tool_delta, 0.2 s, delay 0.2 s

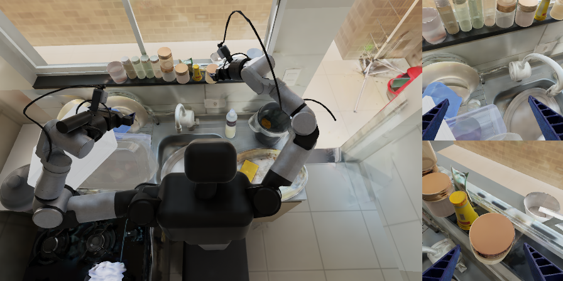R 8 752 790, -56 52 64, 75 0 66, 79. L -373 697 516, 18 57 80, 97 2 -23, 103. Camera 1296, -2 88 48, 100 2 0

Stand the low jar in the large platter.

R497500531500499500501
